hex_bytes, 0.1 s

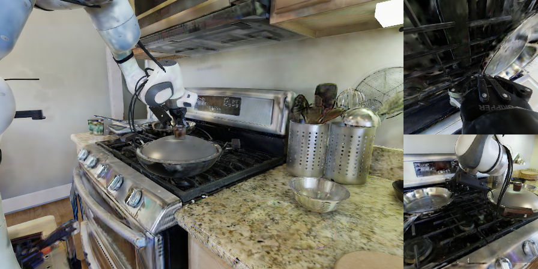R -88 203 1001, 10 83 55, -54 -42 73, 4. Camera 297, 0 21 98, 100 0 0

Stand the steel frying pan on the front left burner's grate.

8047FF7FF800800800FEE
